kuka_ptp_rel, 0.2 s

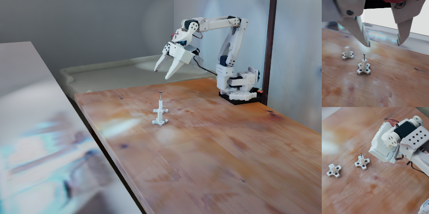R joints 0 -21 25 57 -65, 228 -7 105, 48 0 -88, 33 -93 18, 45. Camera 632 1023 409, -33 -88 -35, -93 36 0

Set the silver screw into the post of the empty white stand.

PTP_REL {A1 -1.17, A2 8.79, A3 -7.33, A4 -1.24, A5 -12.36}
GRIP(22.4)
